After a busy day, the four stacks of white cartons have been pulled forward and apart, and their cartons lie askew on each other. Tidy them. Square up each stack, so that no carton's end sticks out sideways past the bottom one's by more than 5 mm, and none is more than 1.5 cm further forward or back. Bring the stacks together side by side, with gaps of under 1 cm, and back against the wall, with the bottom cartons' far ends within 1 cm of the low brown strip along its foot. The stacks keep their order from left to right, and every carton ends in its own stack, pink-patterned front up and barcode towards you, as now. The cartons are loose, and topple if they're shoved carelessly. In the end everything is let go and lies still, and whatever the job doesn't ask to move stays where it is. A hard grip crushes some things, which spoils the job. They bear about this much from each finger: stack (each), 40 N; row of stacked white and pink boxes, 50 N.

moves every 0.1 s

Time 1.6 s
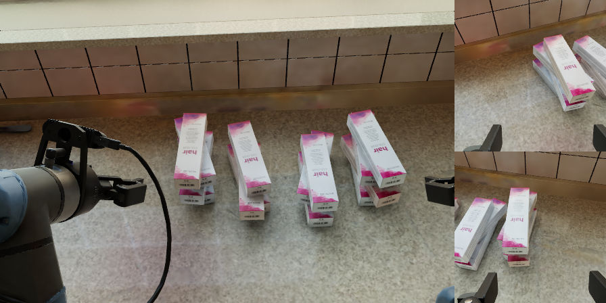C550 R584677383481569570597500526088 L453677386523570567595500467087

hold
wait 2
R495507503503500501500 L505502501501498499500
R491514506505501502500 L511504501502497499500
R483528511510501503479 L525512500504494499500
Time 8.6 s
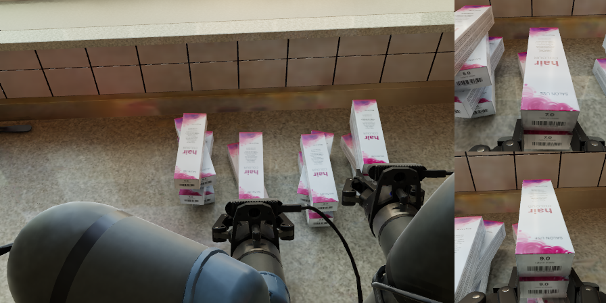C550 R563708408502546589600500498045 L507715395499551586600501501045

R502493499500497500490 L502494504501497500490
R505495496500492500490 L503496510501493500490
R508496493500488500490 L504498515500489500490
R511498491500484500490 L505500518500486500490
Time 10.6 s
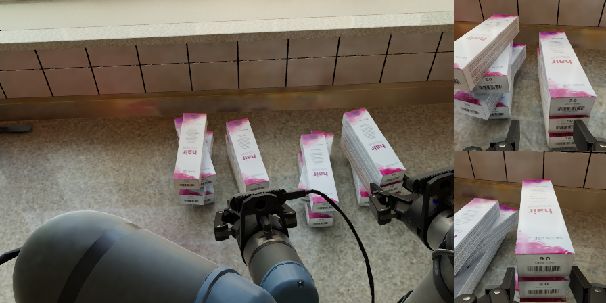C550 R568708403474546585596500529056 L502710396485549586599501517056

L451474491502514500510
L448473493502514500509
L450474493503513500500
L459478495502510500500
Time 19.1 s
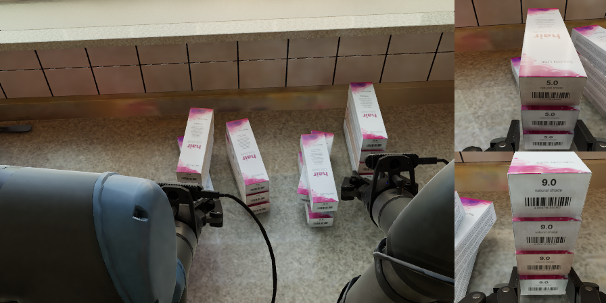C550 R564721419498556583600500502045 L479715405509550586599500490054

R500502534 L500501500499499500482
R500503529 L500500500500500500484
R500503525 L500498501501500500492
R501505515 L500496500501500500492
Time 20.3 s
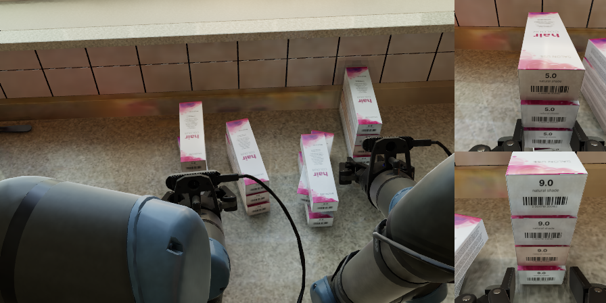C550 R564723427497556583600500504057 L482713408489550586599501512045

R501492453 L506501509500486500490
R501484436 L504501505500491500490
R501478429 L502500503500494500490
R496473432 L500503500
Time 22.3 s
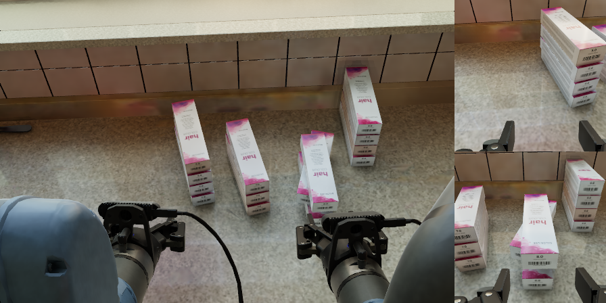C550 R540704383495546589600500505067 L462704384507556583600500491065

L478489486499509500500
L490494494499504500500
L495498498
hold
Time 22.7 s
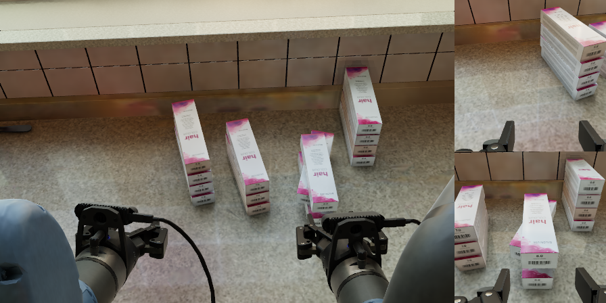C550 R540705383495546588600500505067 L458702382512557582599500486065

hold
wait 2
R499503504
R499505509
R499508517501500500490
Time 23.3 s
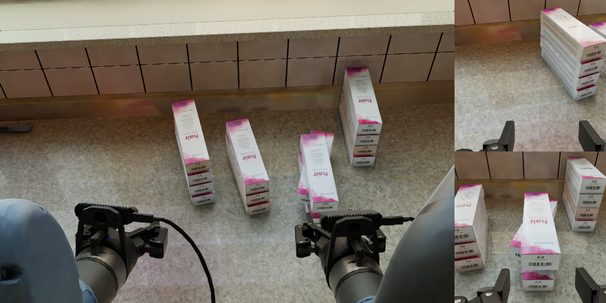C550 R539706385495546588600500505066 L458702382512556582599500486065

R499508522501500500490
R499506523501500500492
R499502521
R499501514
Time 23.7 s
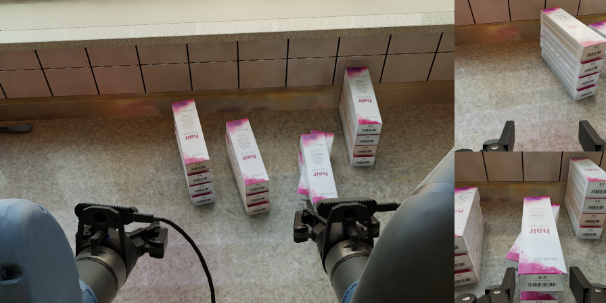C550 R539708393495546589600500505057 L458702382512556582599500486065

R499500508
R500500502500500500482
R500500501500500500482
R500499500500500500484
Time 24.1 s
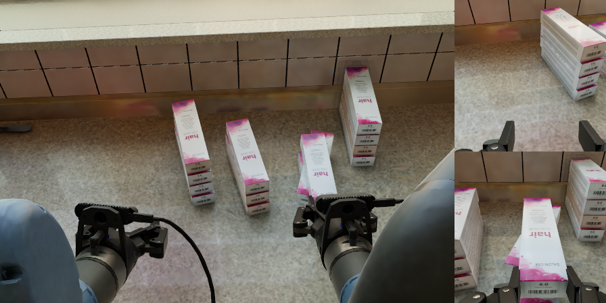C550 R539708394495546589600500505045 L458702382512556582599500486065

R500499500500500500494
R500497500500500500494
R500495500500500500495
R499494501500502500490
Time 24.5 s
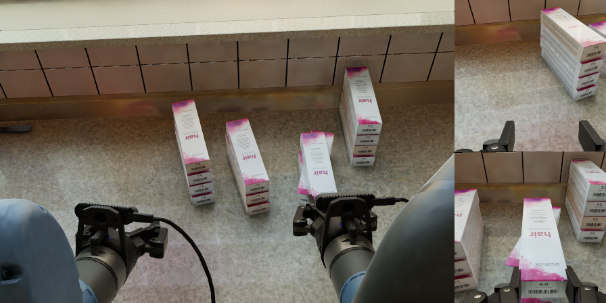C550 R539707394496546589600500505044 L458702382512556582599500486065

R499494503500504500490
R496496509500509500490
R493497514500512500490
R491498517501516501490
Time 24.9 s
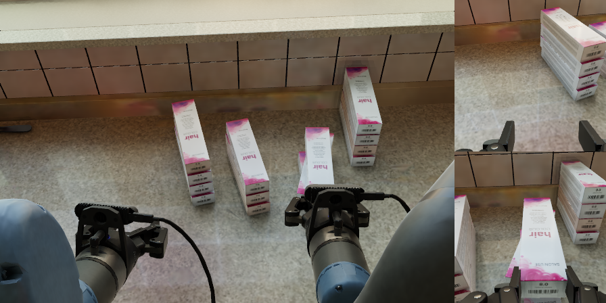C550 R537706398506546589600499493044 L458702382512556582599500486065

R491498518501517501490
R492499516501515500490
R493500514500513500490
R495502508500508500490
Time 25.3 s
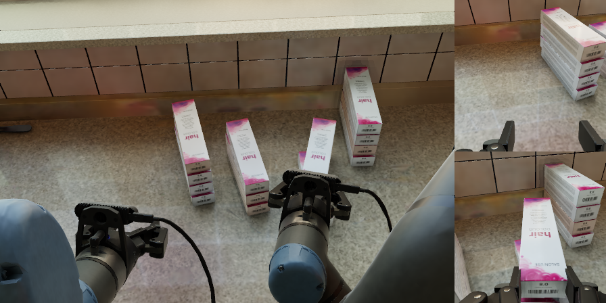C550 R535706403522546586597500475044 L458702382512556582599500486065

R497505504500504500490
R499505500
R500504500
R500501500500500500514
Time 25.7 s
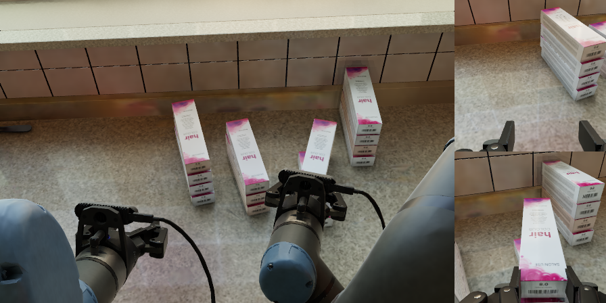C550 R534708404524546586596500473044 L458702382512556582599500486065

R500501500500500500513
R500500500500500500513
hold
hold
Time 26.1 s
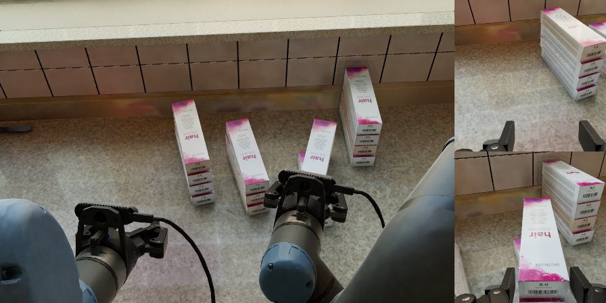C550 R534708404524546586596500473057 L458702382512556582599500486065

hold
R499505499499500501500
R499511499
R499518498497500501500
R500522498496500501500
R499517498496500501500
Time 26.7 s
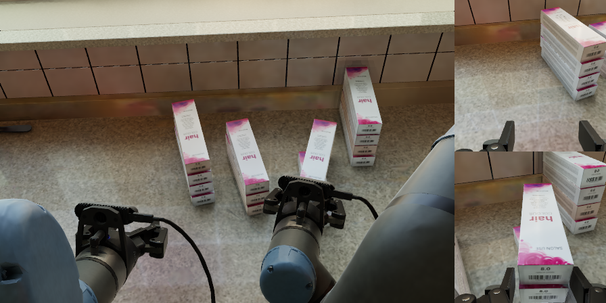C550 R534714403523549584596500474057 L458702382512556582599500486065

R500511499
R500504499499500500482
R500502500500500500482
R500500500500500500484
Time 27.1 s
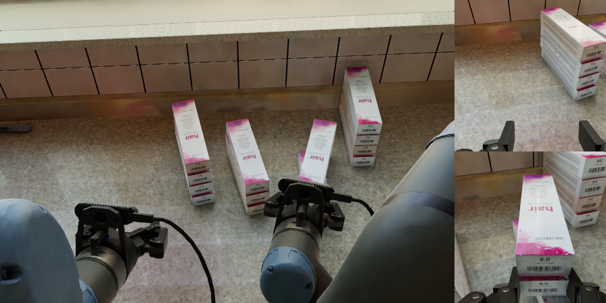C550 R534716403523550583596500474045 L458702382512556582599500486065

R500500500500500500493
R500498500500500500493
R500496500500500500493
R501494499500498500490
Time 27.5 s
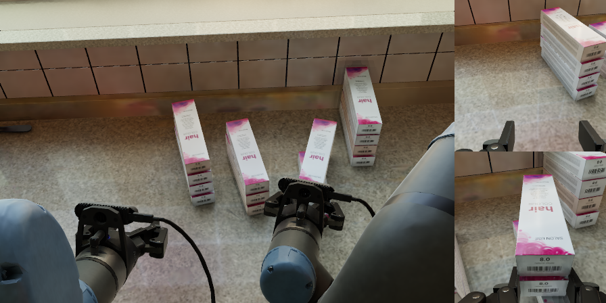C550 R534715403523550583597500474045 L458702382512556582599500486065

R501493497500497500490
R504495494500492500490
R506497491500488500490
R508499489500484500490
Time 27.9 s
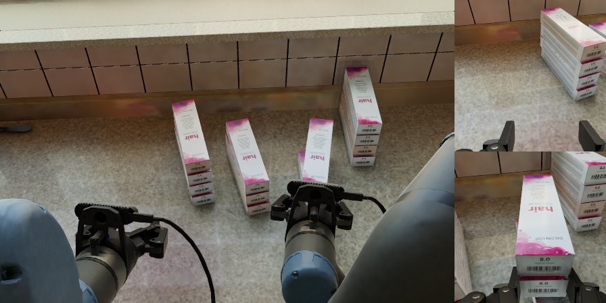C550 R535713401515550585598500482045 L458702382512556582599500486065

R508501487500483500490
R507501489500485500490
R507501490500487500490
R504503495500493500490
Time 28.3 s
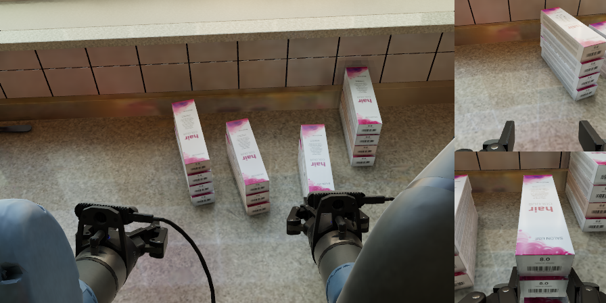C550 R538714397497550586600500503045 L458702382512556582599500486065

R502506497500497500490
R500506499
R500504500
R500502500500500500514
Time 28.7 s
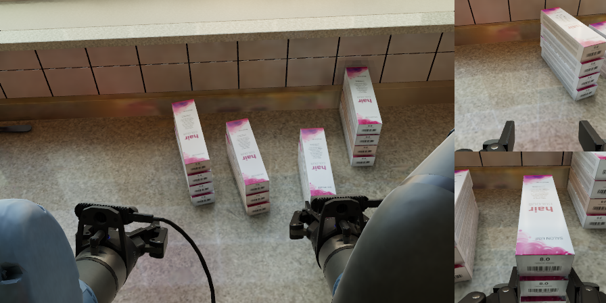C550 R538715396496550586600500504045 L458702382512556582599500486065

R500501500500500500511
R500500500500500500511
hold
hold
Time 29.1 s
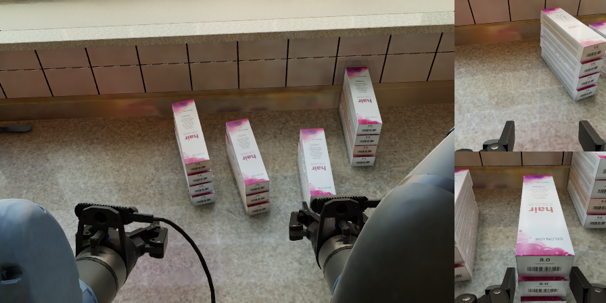C550 R538715396496550586600500504056 L458702382512556582599500486065

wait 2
R500506499499500500500
R500511498497500500500
R500518496495500500500
R501520496494500500500
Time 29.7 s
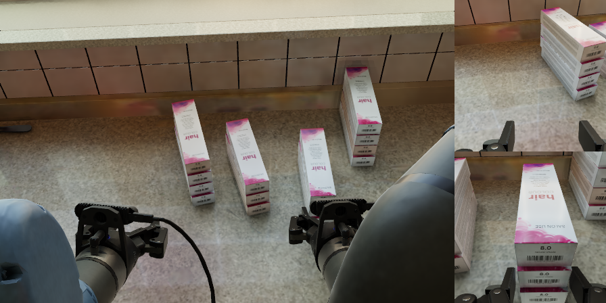C550 R538720395496554584600500504056 L458702382512556582599500486065

R501516497496500500500
R501509499
R500503500500500500482
R500501500500500500482
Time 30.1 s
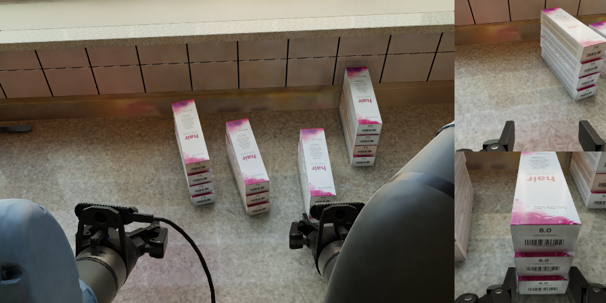C550 R538723395496556583600500504055 L458702382512556582599500486065

R500500500500500500484
R500500500500500500493
R500498500500500500493
R500496500500500500493
R500495500
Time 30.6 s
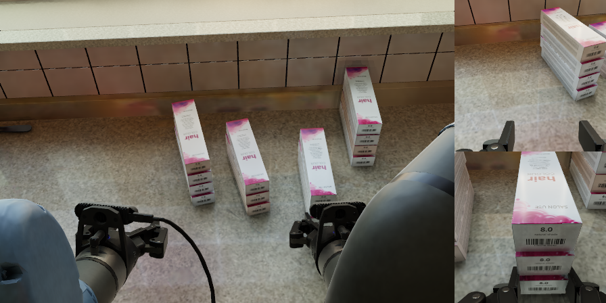C550 R538722395496556583600500504045 L458702382512556582599500486065

R500494500
R500496500
R500497500
hold
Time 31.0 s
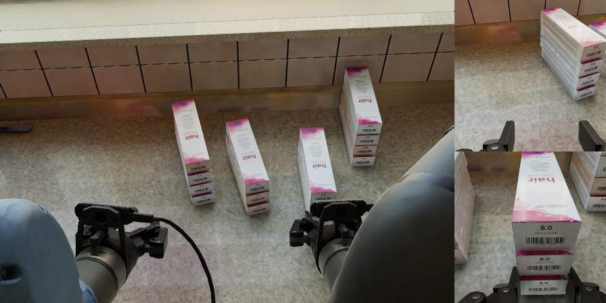C550 R538721395496556583600500504045 L458702382512556582599500486065

hold
R501499504
R502499507
R506499516
R508500522
R512501530500501500490
